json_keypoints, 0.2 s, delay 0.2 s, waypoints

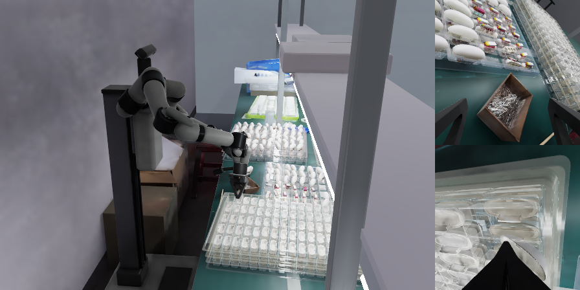R 420 -277 103, -5 -30 -95, 21 93 -31, 0. L 422 94 114, 70 -64 -32, -34 -69 64, 79. Camera 496 -1753 859, -10 93 -34, 99 11 0
{"right": {"points": [426.6, -240.9, 216.7, 418.2, -286.7, 105.6, 422.3, -268.1, 99.5]}, "left": {"points": [337.9, 171.2, 151.7, 404.7, 60.0, 145.3, 438.7, 128.4, 82.0]}}

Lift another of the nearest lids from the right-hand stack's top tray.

{"right": {"points": [432.2, -249.9, 231.3, 410.2, -303.2, 122.9, 435.0, -259.7, 108.9]}, "left": {"points": [331.5, 147.6, 149.6, 400.0, 37.9, 162.5, 428.8, 92.3, 83.6]}}
